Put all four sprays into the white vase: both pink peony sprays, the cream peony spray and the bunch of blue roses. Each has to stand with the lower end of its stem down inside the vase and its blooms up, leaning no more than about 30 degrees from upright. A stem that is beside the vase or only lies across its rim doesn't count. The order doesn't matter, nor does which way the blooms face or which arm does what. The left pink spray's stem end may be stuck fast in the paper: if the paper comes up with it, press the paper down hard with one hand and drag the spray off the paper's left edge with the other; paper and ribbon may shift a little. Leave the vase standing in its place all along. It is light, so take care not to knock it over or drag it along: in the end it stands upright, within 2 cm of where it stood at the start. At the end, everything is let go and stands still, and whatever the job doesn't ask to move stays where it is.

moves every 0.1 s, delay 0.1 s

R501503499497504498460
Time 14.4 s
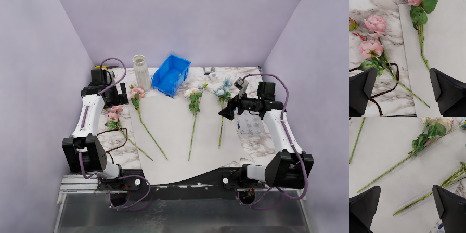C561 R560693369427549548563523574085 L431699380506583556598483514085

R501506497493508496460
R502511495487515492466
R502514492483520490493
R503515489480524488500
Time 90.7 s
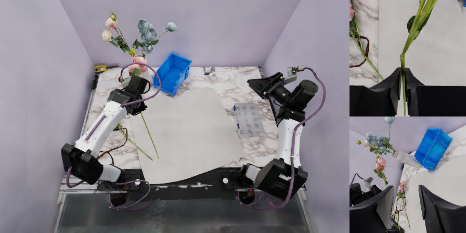C561 R581657378447506585549584525040 L458688368490577563594487531005

L490429521538522508496
L492425525539521508496
L494422528540521507496
L499419532540523507496
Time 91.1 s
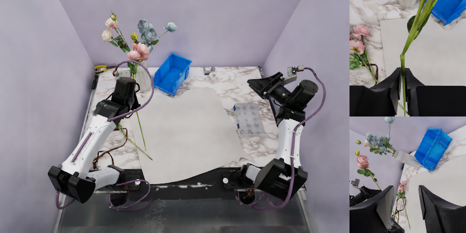C561 R581657378447506585549584525040 L454673372498555583599488510005

L502416535541524507496
L506411539542525507496
L509407540543525507496
L513402543544526507496
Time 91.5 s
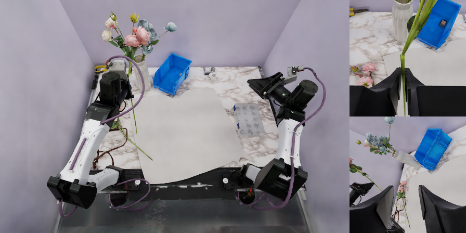C561 R581657378447506585549584525040 L451658382510530595599494492005

L516397546545526508496
L518387548547527508496
L519377545549527508496
L518377537549526508496
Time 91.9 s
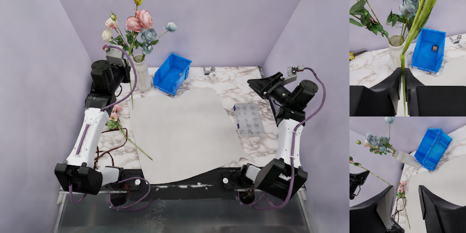C561 R581657378447506585549584525040 L452644400527506596596502472005

L517382529547524508496
L516398516541520508496
L515411507536517507496
L512430494528512506496
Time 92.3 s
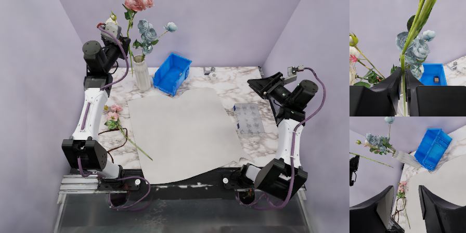C561 R581657378447506585549584525040 L454626413542482589591513460005

L509443486522509505496
L506454482518506504496
L503458482515504503496
L502461484514503503496
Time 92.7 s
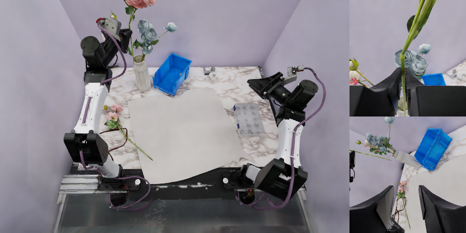C561 R581657378447506585549584525040 L456620415549475583587519455005

L501463485513502503496
L501466486512501502496
L501476489509501502496
L500488492505500501496
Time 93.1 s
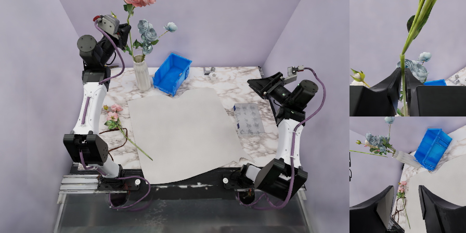C561 R581657378447506585549584525040 L457612412551467579586525455005

L500494495
L499496496
L499498497
L499499498
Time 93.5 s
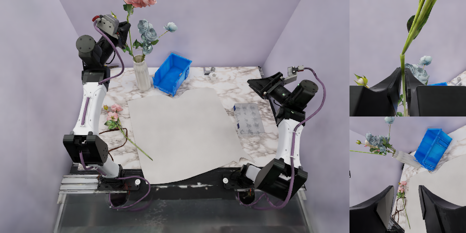C561 R581657378447506585549584525040 L457611411552465578585527456005

hold
L499503501
L499505502
L499505503
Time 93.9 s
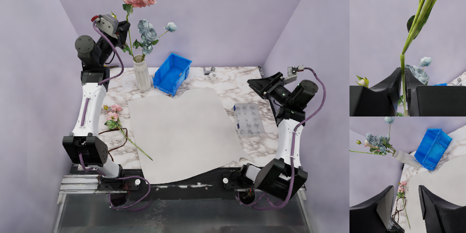C561 R581657378447506585549584525040 L457610411552465578585527456005

L499504502
L499504502
L499505502
L499504502
L499504502
L500504502
L500503502
L500503502
L500503501
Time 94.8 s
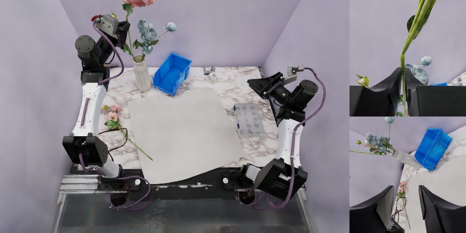C561 R581657378447506585549584525040 L457610411551465579586527456005

L500502501
L497504508498501497496
L494507516497502494496
L491509524496502490496
L490510531496503487496
L492506530497504487496
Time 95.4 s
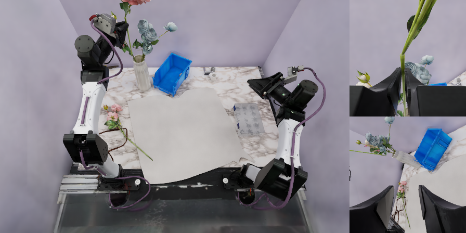C561 R581657378447506585549584525040 L454614416549467581587520455005

L493498523499503488496
L496488511502503491496
L499483503505502494496
L501493501506502496496
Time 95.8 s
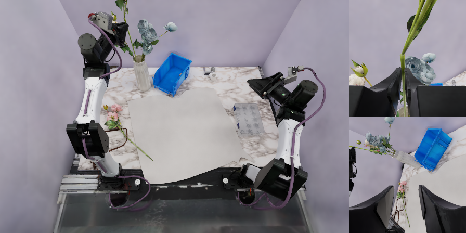C561 R581657378447506585549584525040 L452618422547467582588510454005

L500508505505501498496
L500524509504501498496
L500538512
L499543514
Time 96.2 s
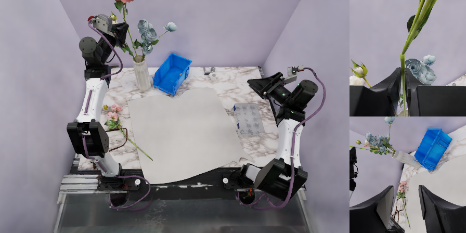C561 R581657378447506585549584525040 L452622423547464581588510454005

L499543515
L499548519502501499496
L499553521
L499555522500501499496
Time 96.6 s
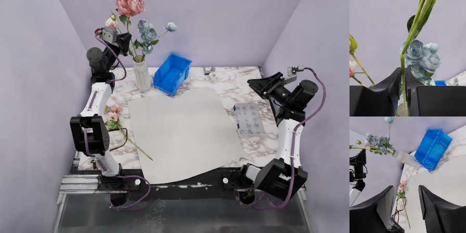C561 R581657378447506585549584525040 L452637427547465581588509453005

L500556522499500499496
L501552520499500499496
L502549519499500500496
L504545516498500500496
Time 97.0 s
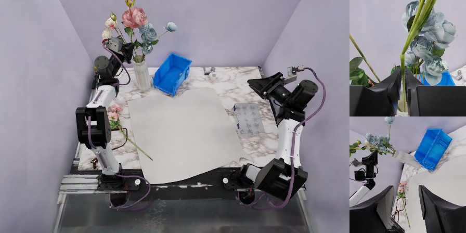C561 R581657378447506585549584525040 L451654433546469583588507453005

L506542514498500501496
L508538511498499501496
L509536510498499502496
L510534509
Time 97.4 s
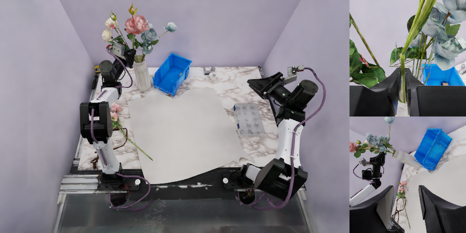C561 R581657378447506585549584525040 L451666437544473585589504455005

L512534509498501502496
L510526506
L508517504
L508509501
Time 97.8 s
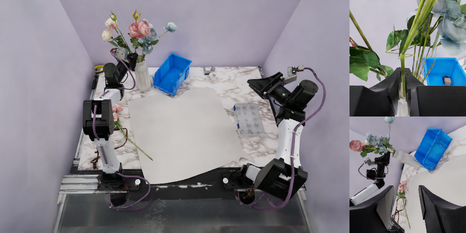C561 R581657378447506585549584525040 L452673439544476586589503455005

L508506500
L508506500
L508506500
L507507501
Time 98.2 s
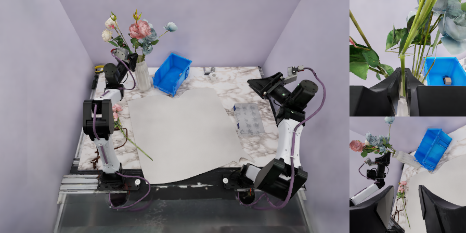C561 R581657378447506585549584525040 L452673439544475586589504455005

L505507501
L502504500
L501501499
L501498499
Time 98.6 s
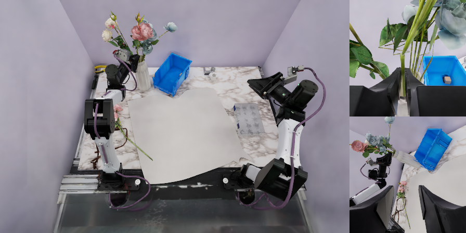C561 R581657378447506585549584525040 L453675439545475586589505455005

L501498499
L501498499
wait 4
L500499500500500500526
L500498500500500500526
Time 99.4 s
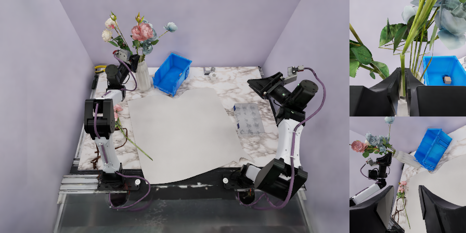C561 R581657378447506585549584525040 L453675439545475586589505455007

L500499500500500500523
hold
hold
hold
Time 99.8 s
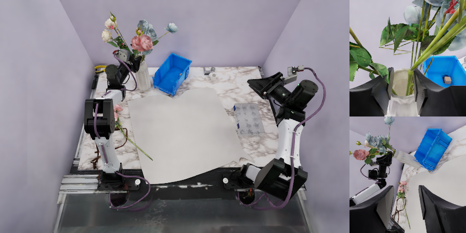C561 R581657378447506585549584525040 L453675439545475586589505455030

hold
L494498487
L487497475
R492506495500497496461 L479495461
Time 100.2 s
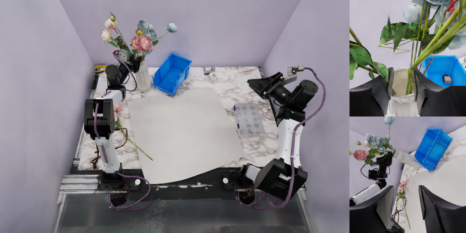C561 R581657378447506585549584525040 L453677437545476586589504455030

R485512490499494491461 L473486453501500501500
R472522481499488484474 L464482443498499502500
R461528473498484478500 L460481435495499504500
R453531467499480473500 L465491436488493507515
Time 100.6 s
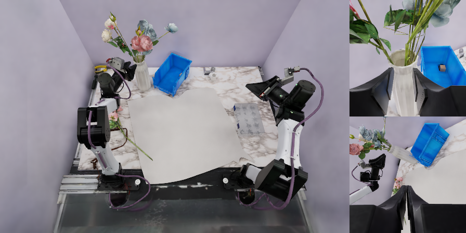C561 R576663376442514580555579526000 L444674421545480587589505455030

R452532465500479470500 L471504442482488509515
R454534465500479469500 L482525460477481511510
R456537464500479468500 L485544474472475511500
R459538465499480468500 L485558485469470511500
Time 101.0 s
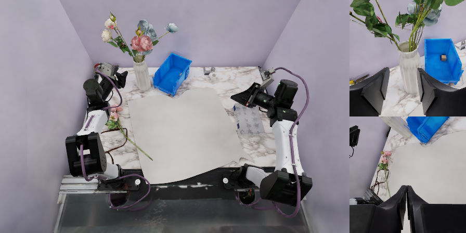C561 R560672366431532565567563540000 L439667404535490593593511466044

R461537465500480467500 L483564486467468511500
R463535466501481467500 L478561483468465512500
R465534468501481468500 L475553480470464514500
R467533470501482468500 L474544478473463515500
